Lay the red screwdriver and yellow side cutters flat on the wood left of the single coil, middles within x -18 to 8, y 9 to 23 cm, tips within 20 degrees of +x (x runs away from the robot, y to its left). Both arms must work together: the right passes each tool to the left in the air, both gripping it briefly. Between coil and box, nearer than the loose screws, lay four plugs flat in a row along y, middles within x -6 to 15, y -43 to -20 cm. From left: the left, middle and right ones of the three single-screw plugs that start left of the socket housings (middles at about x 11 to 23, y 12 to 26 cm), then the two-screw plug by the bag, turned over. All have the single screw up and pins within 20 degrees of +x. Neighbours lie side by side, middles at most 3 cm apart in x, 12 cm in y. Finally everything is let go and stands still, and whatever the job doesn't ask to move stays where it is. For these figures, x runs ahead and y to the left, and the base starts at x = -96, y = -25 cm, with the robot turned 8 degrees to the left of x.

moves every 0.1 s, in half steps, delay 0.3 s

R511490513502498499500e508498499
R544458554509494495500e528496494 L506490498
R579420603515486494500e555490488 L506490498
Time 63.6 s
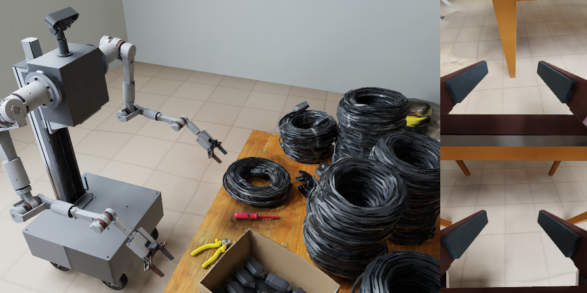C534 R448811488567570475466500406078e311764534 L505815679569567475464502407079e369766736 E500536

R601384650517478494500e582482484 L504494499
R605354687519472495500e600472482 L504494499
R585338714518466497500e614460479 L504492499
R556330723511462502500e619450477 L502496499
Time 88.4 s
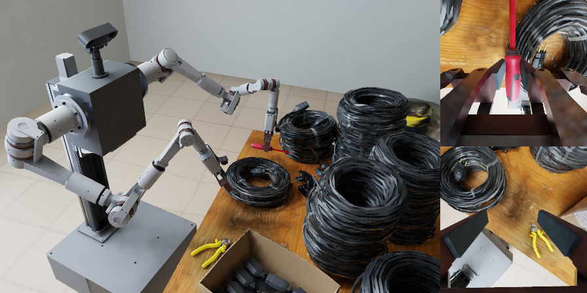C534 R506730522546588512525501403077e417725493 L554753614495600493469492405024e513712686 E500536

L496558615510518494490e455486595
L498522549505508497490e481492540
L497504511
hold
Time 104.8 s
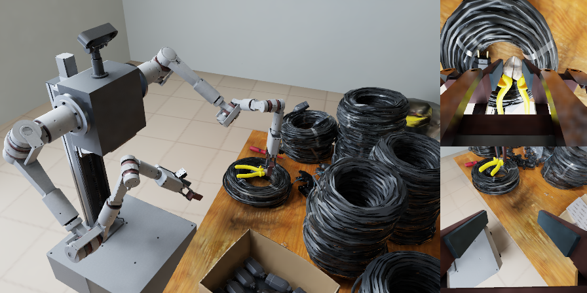C534 R478725508559571538554500416077e390745472 L555753582492600495497494400032e516710650 E500536

L519478618503520494490e496484599
L511486572503510496490e497488559
L504494528e498496524
L499498507
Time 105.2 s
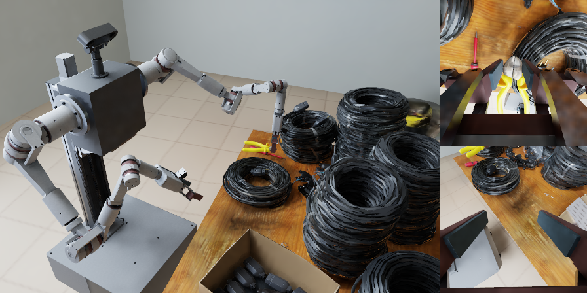C534 R478725508559571538554500416077e390745472 L562749616496600497478496403032e518709677 E500536

hold
hold
hold
hold
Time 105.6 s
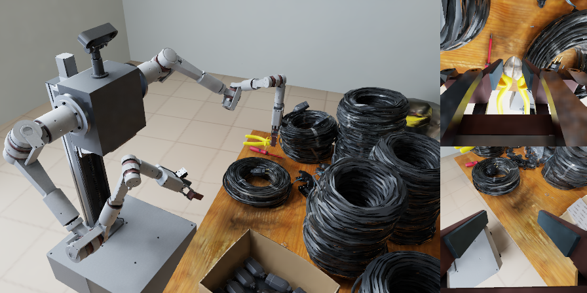C534 R478725508559571538554500416077e390745472 L562748620497600497477496403032e517708684 E500536

L505532504500506500490e494510510
L513600520503520496490e477532533
L515652540506530494490e465546552
L506630543505524497490e468536545
L498560524504508500490e485516522
L498512508
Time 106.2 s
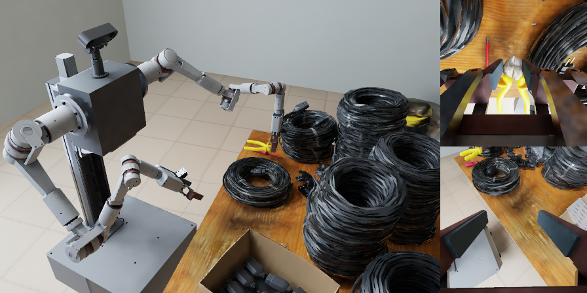C534 R478725508559571538554500416077e390745472 L564761622499600497466497406032e515711686 E500536

L500498500
hold
hold
hold
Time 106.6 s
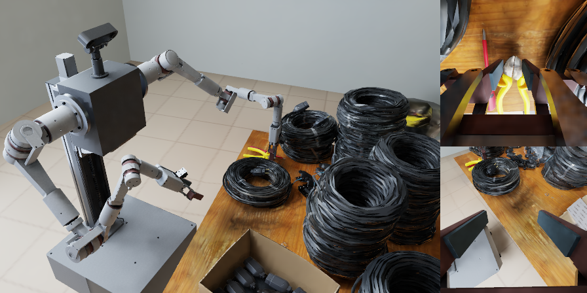C534 R478725508559571538554500416077e390745472 L564774626499600500460500408032e511716691 E500536

hold
L500514500e497506502
L498540501e489516504
L497544502e489518504
L497524502e493510504
L498506501
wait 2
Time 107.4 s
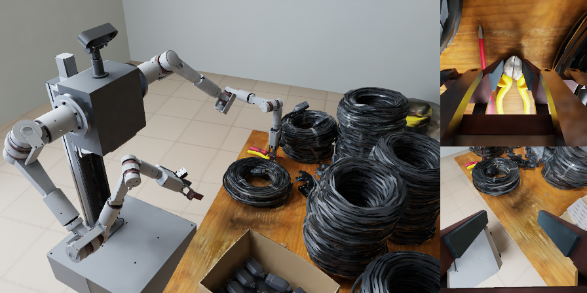C534 R478725508559571538554500416077e390745472 L564780627499600501461500408032e510717692 E500536

hold
L500500500500500500522
L500500500500500500522
L500500500500500500520
L500500500500500500505
hold
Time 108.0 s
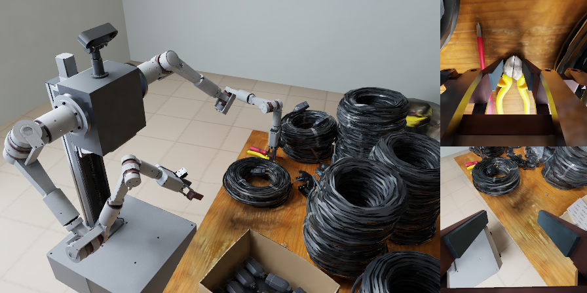C534 R478725508559571538554500416077e390745472 L564780627499600501461500408049e510718692 E500536

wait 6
L507460487e513484486
L515368462e543446453
L518296446e560412432
L516322455e548420443
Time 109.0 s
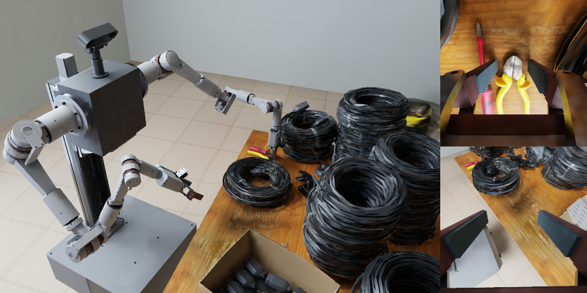C534 R478725508559571538554500416077e390745472 L564777627499600501460501408053e512714689 E500536

L509416479e522460474
L502482495
hold
hold
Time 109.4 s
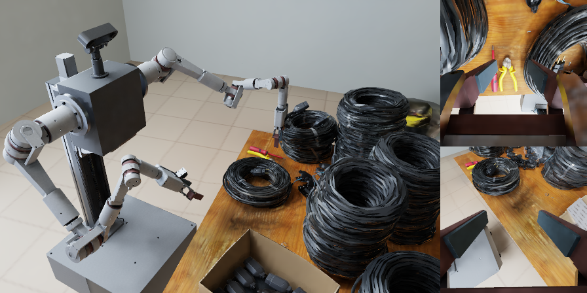C534 R478725508559571538554500416077e390745472 L567745618500600500460500408053e520704681 E500536

hold
B505497497
B509495494
B513493492
B516491491
B517491490
B517491489
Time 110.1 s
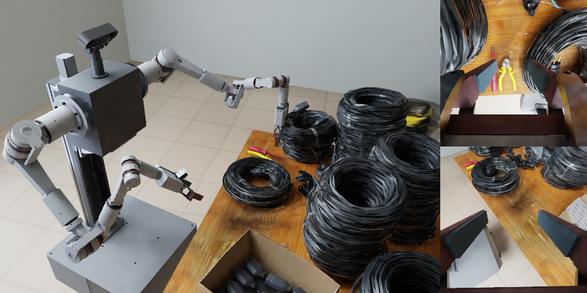C534 R478725506560571538553500415077e390745470 L568745616500600500460500409053e521703678 E500536

B517491489
B517491489
B516491489
B517491489
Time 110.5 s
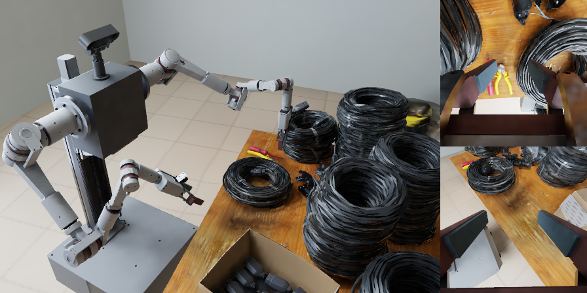C534 R479725500560571537552500414077e390745466 L571745608500600500458500409053e525703672 E500536

B517491489
B517491489
B517491489
B517491489
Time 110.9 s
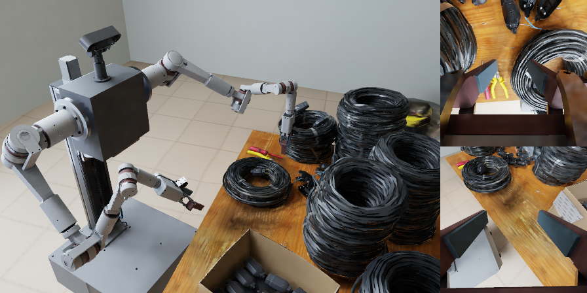C534 R479725494561571535550500413077e390745462 L574745600500600500456500410053e530703664 E500536

B517491489
B517491489
B517491489
B516491489
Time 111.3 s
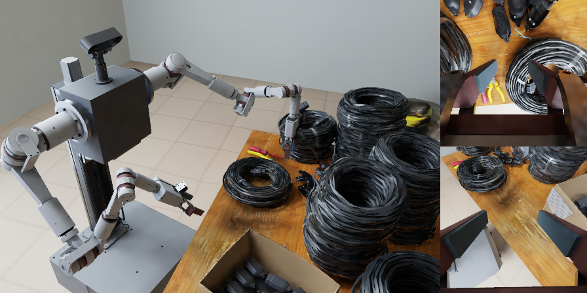C534 R480725488562571534548500412077e390745457 L577745592500600500454500411053e534703657 E500536

B516491489
B516491489
B517491489
B517491490
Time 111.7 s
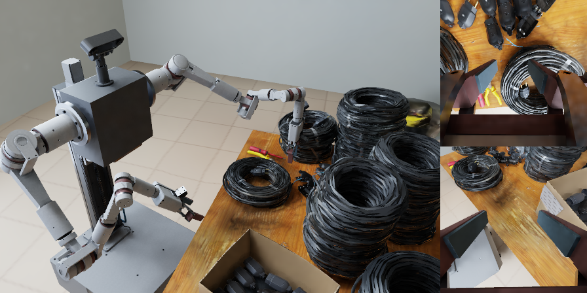C534 R480725481562571533546500411077e390745453 L579745583500600500452500412053e538703649 E500536

B513494492
B509496495
hold
hold
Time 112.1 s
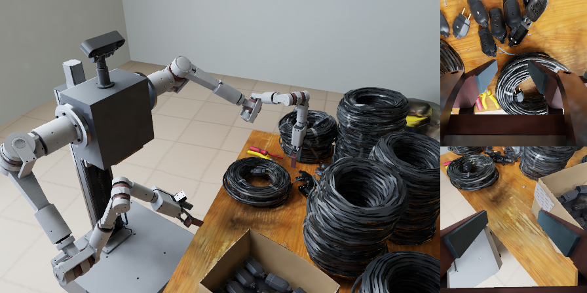C534 R480725475563571532544500410077e389745449 L581745575500600500450500413053e541703643 E500536

hold
hold
hold
hold
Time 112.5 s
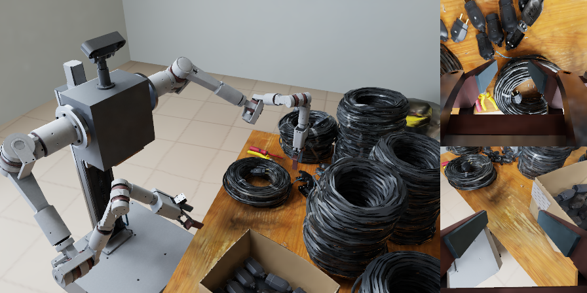C534 R481725474563571531544500410077e389745448 L582745573500600500450500413053e542703641 E500536

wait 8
L501502502e500502503
L507506503498506501500e497506507
L514512505494512502500e495510511
L520518510491514501500e491516519
L526524516488518501500e489520523
L532528521487522499500e487522527
L536532526487524499500e487522529
L541532532486526498500e485524531
